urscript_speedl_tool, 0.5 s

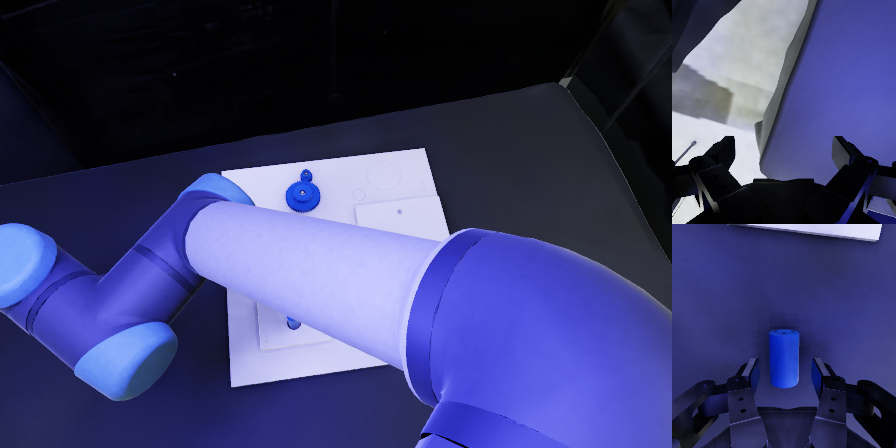R -288 685 157, 1 100 0, 24 0 -97, 47. L -578 596 -19, 0 100 0, 84 0 54, 85. Camera 748, 1 90 44, 100 -1 0

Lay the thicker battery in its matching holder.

speedl(in_tool([-0.002, -0.001, 0.052, 0.00, 0.00, 0.00]), a=5) # right
rq_move(112) # right
speedl(in_tool([0.000, 0.000, 0.000, 0.00, 0.00, 0.00]), a=5) # left
rq_move(0) # left
